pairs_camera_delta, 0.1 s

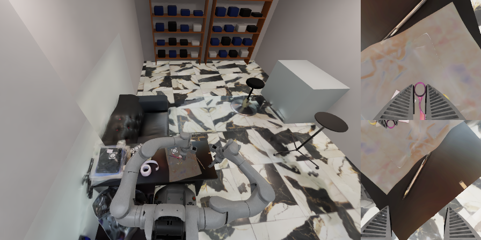R 273 359 1216, -23 56 80, 55 -60 58, 97. L 36 349 1288, -2 68 74, -26 71 -66, 21. Camera 1244, 3 -68 -73

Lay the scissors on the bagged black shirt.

R: position x=+0 y=+0 z=+0 rotation rx=+0.0 ry=-0.1 rz=+0.0 grip=-1 | L: position x=+20 y=+6 z=+8 rotation rx=-0.4 ry=-2.4 rz=-1.8 grip=-21
